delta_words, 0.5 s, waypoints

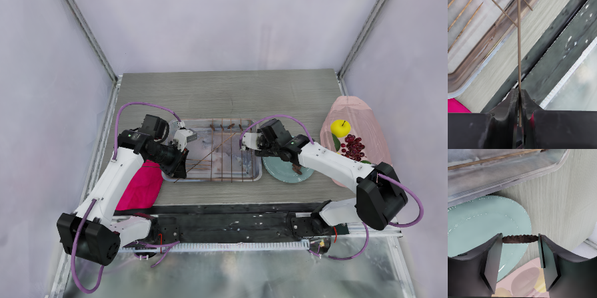R 174 833 473, -20 78 59, 9 -59 81, 45. L -146 769 317, 58 81 9, 63 -39 -67, 2. Camera 941, -1 88 47, 100 1 0

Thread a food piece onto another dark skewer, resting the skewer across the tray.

R left 38 up 30 away 6 tipaway 12 ccw 27 tipright 2 close 2 L up 1 away 1 tipaway 0 close 2
